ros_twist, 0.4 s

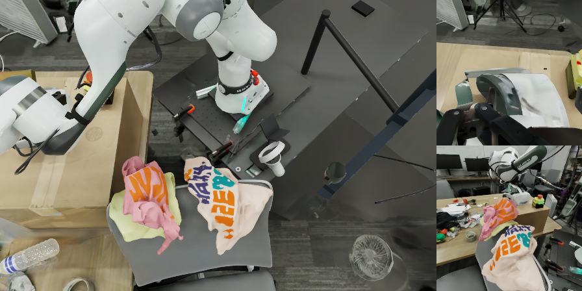R 555 -198 346, -40 -67 -62, -84 54 -5, 82. Camera 524 535 1093, -29 -35 -89, -76 65 0

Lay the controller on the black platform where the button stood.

twist: {linear: {x: -0.107, y: 0.088, z: 0.020}, angular: {x: 0.23, y: -0.25, z: -0.31}}
gripper: {position: 0.077}
